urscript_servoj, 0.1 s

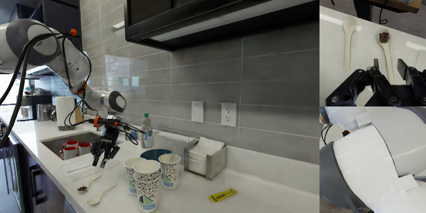R joints 34 30 -12 -96 8 89 0, 449 212 69, -57 -20 -80, -33 94 1, 36. Camera 127 -442 390, 73 67 -11, 67 -74 -2
servoj([0.5916, 0.5245, -0.2114, -1.6765, 0.1330, 1.5458, 0.0070])
rq_move(147)

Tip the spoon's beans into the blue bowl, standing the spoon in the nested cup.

servoj([0.6133, 0.5318, -0.2005, -1.6807, 0.0857, 1.5914, -0.0296])
rq_move(148)
